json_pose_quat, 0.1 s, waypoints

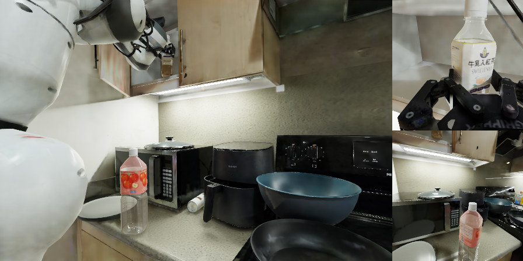R 748 347 711, 97 25 -5, 25 -97 0, 65. Camera -39 -291 316, 86 51 0, 51 -86 -1
{"arm": {"position": [0.748, 0.347, 0.711], "rotation": [0.087, -0.719, -0.093, -0.683], "gripper": 0.065}}

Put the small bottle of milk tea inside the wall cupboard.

{"arm": {"position": [0.777, 0.356, 0.713], "rotation": [0.083, -0.722, -0.088, -0.681], "gripper": 0.028}}
